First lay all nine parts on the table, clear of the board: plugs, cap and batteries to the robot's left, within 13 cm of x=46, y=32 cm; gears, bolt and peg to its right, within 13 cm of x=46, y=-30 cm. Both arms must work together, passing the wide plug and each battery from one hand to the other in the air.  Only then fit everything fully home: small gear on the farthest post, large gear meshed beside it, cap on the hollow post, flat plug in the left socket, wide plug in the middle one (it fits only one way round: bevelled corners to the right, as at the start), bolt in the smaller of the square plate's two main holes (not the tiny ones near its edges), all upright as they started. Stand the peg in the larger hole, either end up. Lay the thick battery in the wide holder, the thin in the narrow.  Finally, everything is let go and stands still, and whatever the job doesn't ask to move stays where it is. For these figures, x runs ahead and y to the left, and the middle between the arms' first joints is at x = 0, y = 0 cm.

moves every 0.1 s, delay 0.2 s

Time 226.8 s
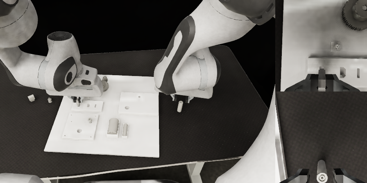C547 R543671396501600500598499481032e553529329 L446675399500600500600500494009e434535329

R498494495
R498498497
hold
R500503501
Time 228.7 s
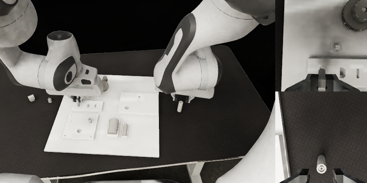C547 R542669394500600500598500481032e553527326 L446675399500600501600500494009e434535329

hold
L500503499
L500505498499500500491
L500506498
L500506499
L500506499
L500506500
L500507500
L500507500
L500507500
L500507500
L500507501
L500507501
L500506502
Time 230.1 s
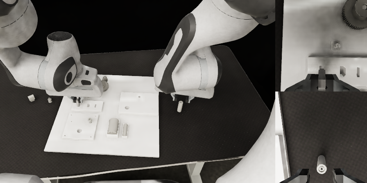C547 R542669395500600500598500481032e553527327 L446675399500600500600500494009e434535329

L500505503
L500503504
L500501505
L500501505
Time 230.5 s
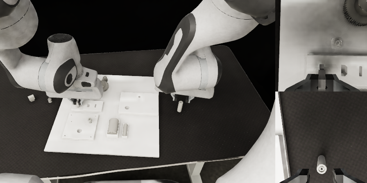C547 R542669395500600500598500481032e553527327 L446677398500600499600500494009e434536330

L501501504
L501502502
L501502501
L501502500
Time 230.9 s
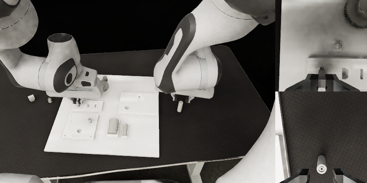C547 R542669395500600500598500481032e553527327 L446677399500600500600500494009e434536330

L501502499
L501502499
L501502499
R501505499 L501503499
R501509499 L501503499
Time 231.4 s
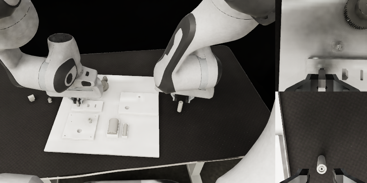C547 R542669395500600500598500481032e553527327 L446677399500600500600500494009e434536330

R501513499 L501503499
R501514499 L501503499
R501516500 L501503499
R500517501 L501504499
R500517503 L501505499
R500516504 L501506499
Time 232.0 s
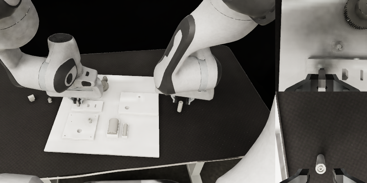C547 R542671393500600499598500481032e553528328 L446677399500600500600500494009e434536330

R499515504 L501508499
R499512505 L501509499
R499511506 L501510499
R499509506 L501510499
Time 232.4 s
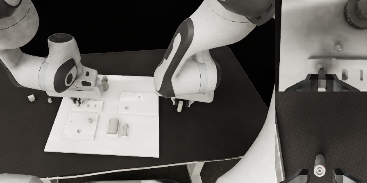C547 R543673393500600498598499481032e552529329 L446677399500600500600500494009e434536330

R499508506 L501510499
R499508506 L501510499
R499508506 L501510499
R499508505 L501510499
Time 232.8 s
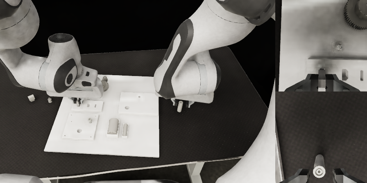C547 R543673393500600499598500481032e552530330 L446677399500600500600500494009e434536330

R499506504 L501510499
R499504502 L501510499
L501510499
L501510499
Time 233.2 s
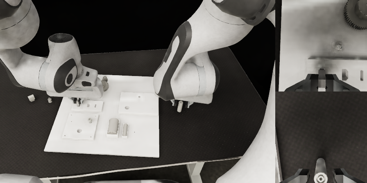C547 R542676394500600500598500481032e552531332 L446677399500600500600500494009e434536330

R501497500 L501510499
R501497500 L501510499
R500497499 L501510499
R500497499 L501510499
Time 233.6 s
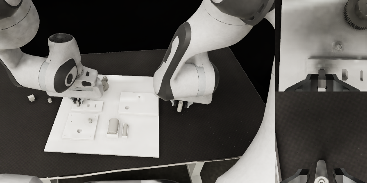C547 R542676395500600500598500481032e552532333 L446677399500600500600500494009e434536330

R499497498 L501510499
R500497499 L501510499
R500497499 L501510499
R500497499 L501510499
R500497499 L500510499
R500498498 L500508499
R500499498 L500503500
R500499497 L500501499
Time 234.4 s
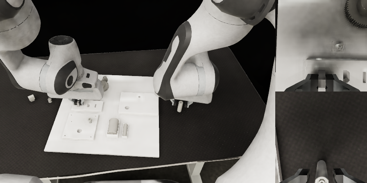C547 R542676395500600500598501481032e552532332 L446679399500600500600500494009e434537332

R501500497
R501500497
R501500497499501500467 L500499499499500500514
R500500497499500500467 L500497499499500500513
R500499498500500500482 L500495499499500500513
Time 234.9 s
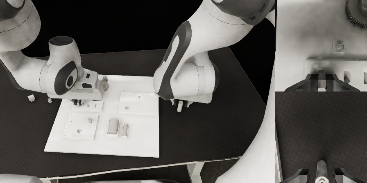C547 R542676395499600500598501481025e552531332 L446679399500600500600500494009e434538332

R500499499500500500485 L500491500
R500499499500500500485 L499476501
R500500500500500500485 L498463501
R497487499 L489459503500506500500
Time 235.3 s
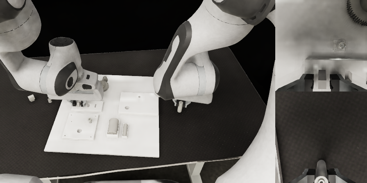C547 R542675394499600500598500481015e552531332 L446680399500600500600500494022e434538332

R494474499 L479457502500511500500
R480472495 L470464500499515500500
R467474491 L465473499499517500500
R456481486 L464481498499518500500
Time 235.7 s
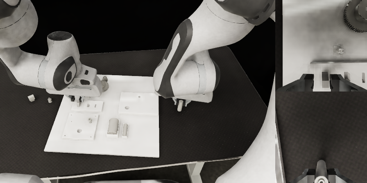C547 R542673394499600499598501481015e552530330 L444676401500600500599500489022e433536330

R464491488 L475484497499514499500
R464496488 L477486498499514500505
R464498489 L477487500499515500505
R459498489500503498490 L474488501499517500500
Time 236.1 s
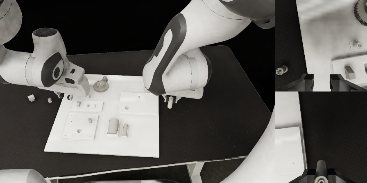C547 R530666391498600500599501483015e549526323 L433674402500600501596501473023e428535328

R467498492 L479489501499514499500
R464497492 L476491502499514499500
R463496493 L475493503499515499500
R458495493 L472494504498517499500
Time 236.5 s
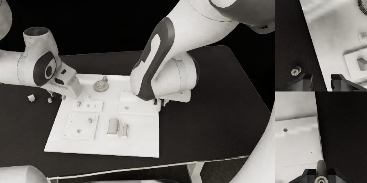C547 R520666387498600499598501482015e546525321 L427673403499600501592501462025e425535328

R466496497 L478494503498514499500
R463496497 L477494504499514499500
R461496498 L476493504499515500500
R456496496 L473493504499517500500
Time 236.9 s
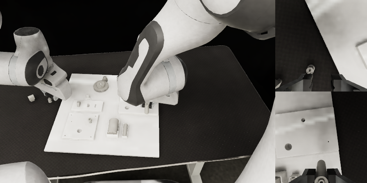C547 R509664383498600499598501482015e543525319 L420674404499600501586501450025e420537328

R464498499 L478492503499514499500
R462498498 L476492504499514499506
R461499498 L475493504499515499506
R456499497 L472493505499517499500
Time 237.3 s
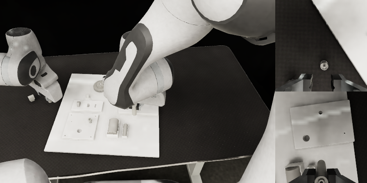C547 R498662380498600499598501482015e540525317 L413675405499600501579501439026e416538329

R463501499 L478492504499514499500
R461502499 L477492504499514499500
R459504499 L477492504499515499500
R453504498 L475492505499516499500
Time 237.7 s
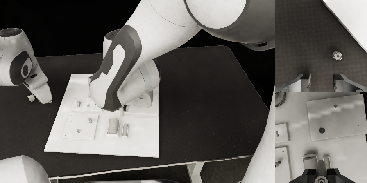C547 R488660377498600499598502482015e537525315 L405676406499600501570501429030e412540329

R461506501 L480491504499513499500
R459507500 L487490503499508499500
R457508500502501498490 L494489502499505499500
R452507499502501498490 L499488501499504499500
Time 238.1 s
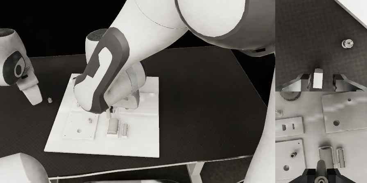C547 R477658373498600499598502482015e534526314 L399678407499600501561501421030e409542329

R460508501502502498490 L500487500499503499500
R458511500501502498490 L499487500
R458513501501502497490 L497487499
R457515501501502497490 L497489498
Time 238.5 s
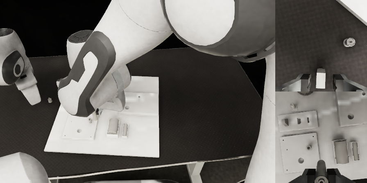C547 R466657370498600499598502482015e530527314 L399678408500600500559500419030e407543329

R461515502502502497490 L498491496
R470521504502502498490 L500493496
R479526506502502498490 L502495496
R486528508502502498490 L503497496
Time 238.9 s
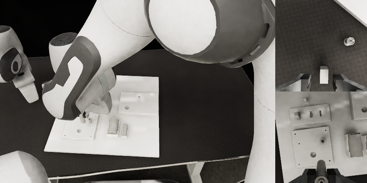C547 R456658368498600499598502482015e526530315 L397676408501600500558500419030e406542328

R488527509502502498490 L503499495
R488525510503501499490 L502500496
R488521510503501499490 L502501497
R489520509504501499490 L501500499
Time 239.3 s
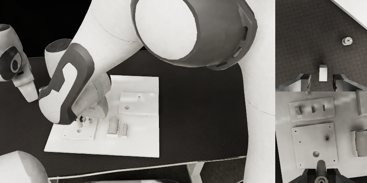C547 R454662367499600498598500482015e523532317 L398675408500600499558499418030e407541327

R489520509504502499490
R490520508504502500490
R490519509503502500490
R491516509503502499490
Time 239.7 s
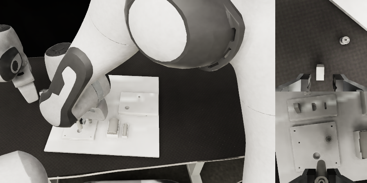C547 R453665367500600498598500482015e521534318 L398675407500600499558499418030e407541327

R491514509503502499490
R491512510503501499490
R492511509503501500490
R492511509503501500490
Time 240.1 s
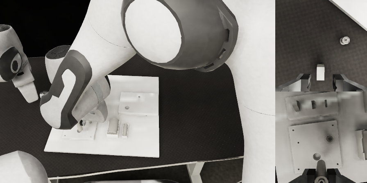C547 R453667367500600498598500482016e520535319 L398674407500600499558499418030e407541327

R493511508503502500490
R495509506
R497505504
R499501502
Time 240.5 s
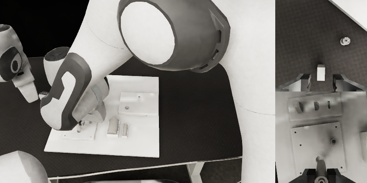C547 R451669369500600500598500481016e519537320 L398674407500600500558500419030e407541327

R500497501
R501496500
R502496499
R502496498
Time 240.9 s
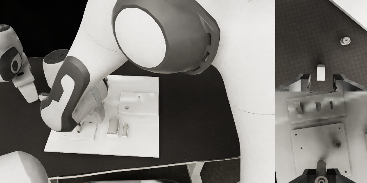C547 R450671370500600500598500481016e518539321 L398674407500600500558500419030e407541327

R502497498
R502497498
R503497498
R503497498
R503497498
R503498498
R503499497
R503500498
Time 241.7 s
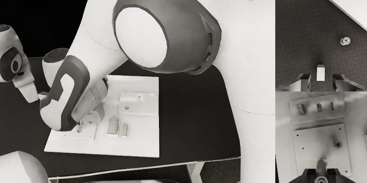C547 R450670370499600501598501481016e518538320 L398675407500600500558500419030e407541327

R502500498
hold
hold
hold
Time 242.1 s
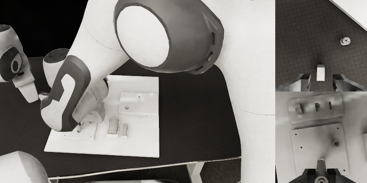C547 R451670369500600501598501481016e518538320 L398675407500600500558500419030e407541327

hold
R500502500499500500490
R500504500498500500490
R500505500
R500506500
R500506500
R499506500
R499506501
R499506501
R499506501
R499506501
R499506501
R498506501
R497505501
R496503501
R495501501
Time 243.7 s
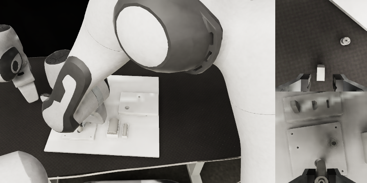C547 R452671369501600500598499480016e518538320 L398675407500600500558500419030e407541327

R495500502
R496500502
R498501501
hold
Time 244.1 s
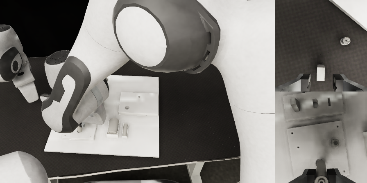C547 R451672369500600499598500480016e518539321 L398675407500600500558500419030e407541327

hold
hold
hold
R501500500
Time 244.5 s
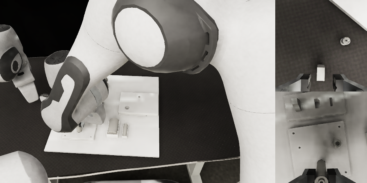C547 R451672369500600499598500481016e517539321 L398675407500600500558500419030e407541327

hold
R501501500 L500505501
L500509501500501500500
L500512502
L500513502
R500502500 L500515502
R500502500 L500516502
R500502500 L499514503
R500504500 L499513503
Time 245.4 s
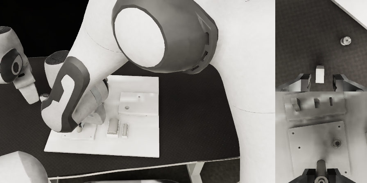C547 R451672369500600499598500481016e517539321 L398676407501600500558499419030e407542328

R500505500 L499512504
R500505500 L498510504
R500504500 L498509505
R500503500 L498508505
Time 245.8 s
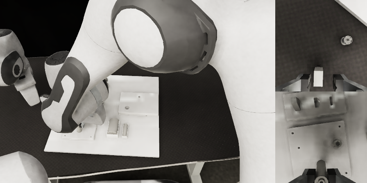C547 R451673369500600499598500481016e517540322 L398678407501600500558499419030e407543329

L498508504
L498508504
L498508504
L499507504
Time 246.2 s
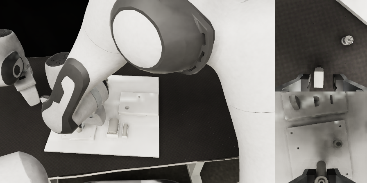C547 R451674369500600499598500481016e517540322 L398678407501600500558499419030e407543329

L499505503
L499503502
hold
hold
